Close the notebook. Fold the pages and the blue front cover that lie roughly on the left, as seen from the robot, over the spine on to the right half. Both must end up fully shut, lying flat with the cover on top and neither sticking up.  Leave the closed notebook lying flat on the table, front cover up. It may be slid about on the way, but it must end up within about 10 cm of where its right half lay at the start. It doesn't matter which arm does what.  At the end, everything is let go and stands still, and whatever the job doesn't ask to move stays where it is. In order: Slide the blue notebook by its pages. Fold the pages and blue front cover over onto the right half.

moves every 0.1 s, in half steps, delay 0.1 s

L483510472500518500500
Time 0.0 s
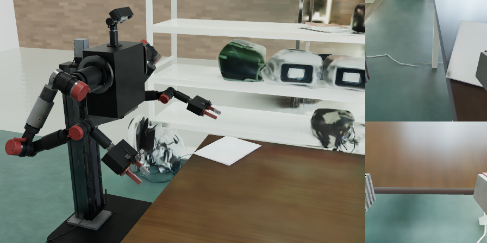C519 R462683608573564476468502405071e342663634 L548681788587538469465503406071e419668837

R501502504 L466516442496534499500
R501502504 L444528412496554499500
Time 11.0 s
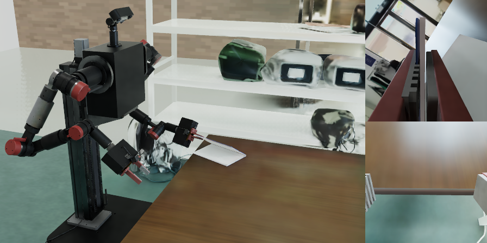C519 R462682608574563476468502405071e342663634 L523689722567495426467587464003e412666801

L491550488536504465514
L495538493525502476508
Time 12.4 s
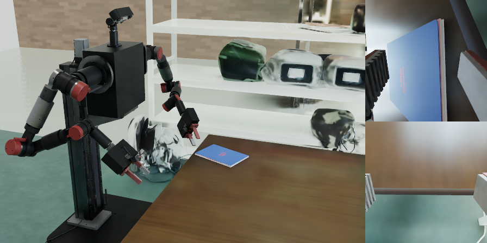C519 R462682608574563476468502405071e342663634 L517694727533551420463585539046e489657857

L496460506500506500515e501494508
L499492503
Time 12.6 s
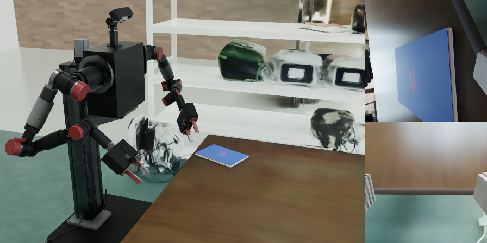C519 R462682608574563476468502405071e342663634 L514687728530551419465585540069e491655859

hold
hold
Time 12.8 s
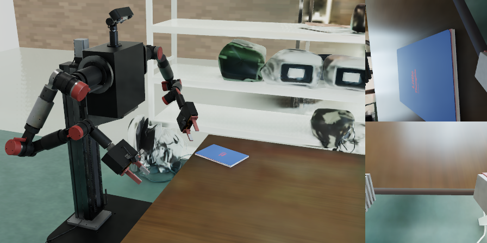C519 R462682608574563476468502405071e342663634 L514686728529551419465584540070e491655859

hold
hold
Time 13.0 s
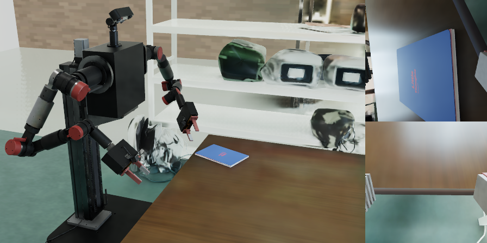C519 R462682608574563476468502405071e342663634 L514686728529551419465584540070e491655859

hold
hold
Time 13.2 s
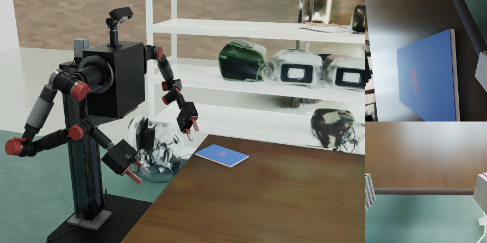C519 R462682608574563476468502405071e342663634 L514686728529551419465584540070e491655859

hold
hold
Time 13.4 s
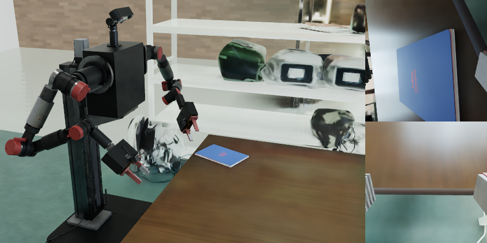C519 R462682608574563476468502405071e342663634 L514686728529551419465584540070e491655859

hold
hold
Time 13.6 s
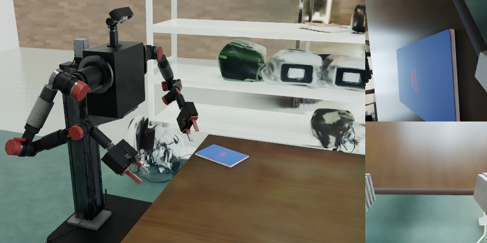C519 R462682608574563476468502405071e342663634 L514686728529551419465584540070e491655859

hold
hold
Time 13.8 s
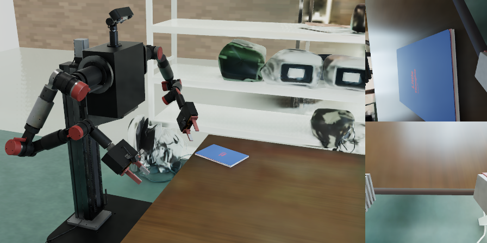C519 R462682608574563476468502405071e342663634 L514686728529551419465584540070e491655859

hold
hold
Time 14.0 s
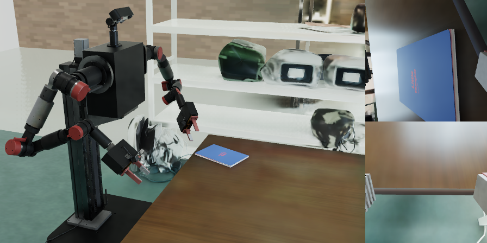C519 R462682608574563476468502405071e342663634 L514686728529551419465584540070e491655859

done
